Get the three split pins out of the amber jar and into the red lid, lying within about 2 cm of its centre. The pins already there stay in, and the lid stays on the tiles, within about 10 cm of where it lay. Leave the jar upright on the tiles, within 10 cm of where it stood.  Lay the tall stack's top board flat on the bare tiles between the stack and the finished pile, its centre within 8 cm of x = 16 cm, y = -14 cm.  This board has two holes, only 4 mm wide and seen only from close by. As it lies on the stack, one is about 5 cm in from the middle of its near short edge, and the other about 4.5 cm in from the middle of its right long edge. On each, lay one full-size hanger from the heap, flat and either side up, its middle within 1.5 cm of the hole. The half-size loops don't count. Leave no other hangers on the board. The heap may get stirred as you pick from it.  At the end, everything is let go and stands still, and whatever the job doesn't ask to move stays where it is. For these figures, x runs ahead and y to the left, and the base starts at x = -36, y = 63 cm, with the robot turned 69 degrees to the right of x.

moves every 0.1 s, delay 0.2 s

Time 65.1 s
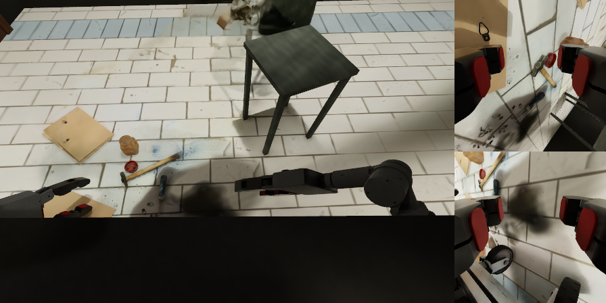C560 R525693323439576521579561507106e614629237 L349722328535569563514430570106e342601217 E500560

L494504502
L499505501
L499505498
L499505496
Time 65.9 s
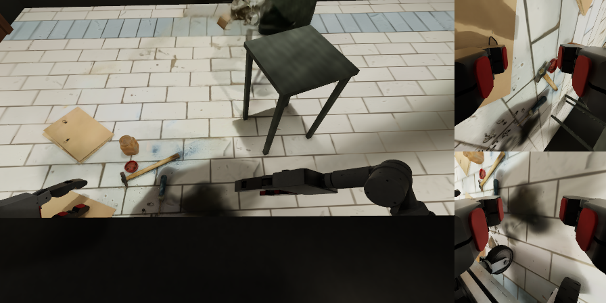C560 R525693323439576521579561507106e614629237 L346725328535569564513429569105e343604223 E500560

L488500503
L487500504
L489500503
L491500503
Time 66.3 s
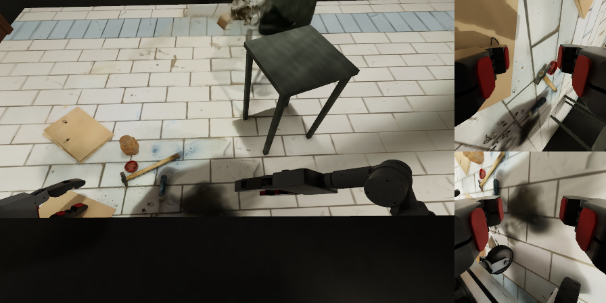C560 R525693323439576521579561507106e614629237 L342726329536568564513429569103e342604227 E500560

L495496502
L499492501
L502491500
L504490499
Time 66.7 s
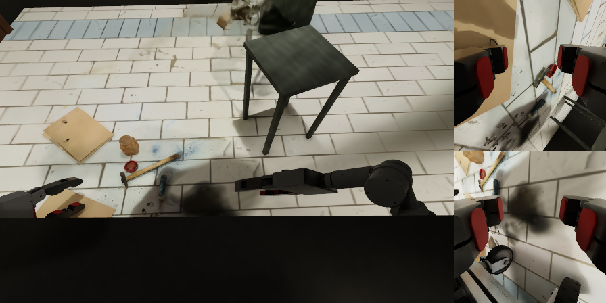C560 R525693323439576521579561507106e614629237 L340724330536569564514429569106e342603228 E500560

L511493499
L517496498
L515498498
L510500497e505502489
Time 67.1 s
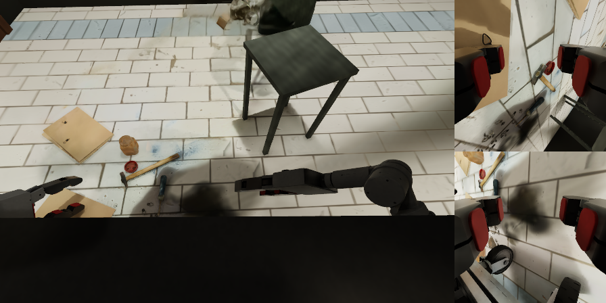C560 R525693323439576521579561507106e614629237 L343721330535569564514429569106e341602222 E500560

L505500499e504503494
hold
hold
hold
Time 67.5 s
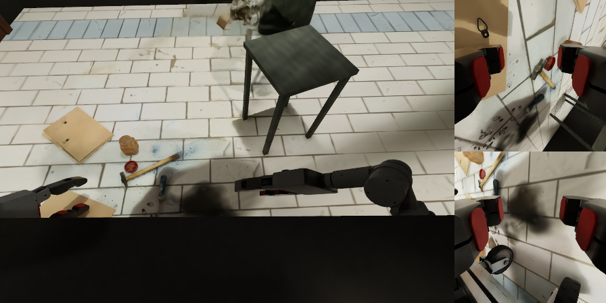C560 R525693323439576521579561507106e614629237 L347721329536569563514429569106e342602218 E500560

L502494504501501502500
L505490507502502505500
L510483514504504509500
L514479519506505513500
L515484521508507518500
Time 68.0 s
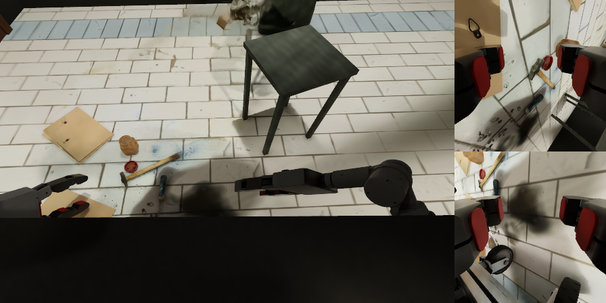C560 R525693323439576521579561507106e614629237 L349717333532569564521428567106e341599215 E500560

L515492520510509523500
L517496522512511527500e485483505
L519497526514513528500e483483525
Re500494497 L522494530515514529500
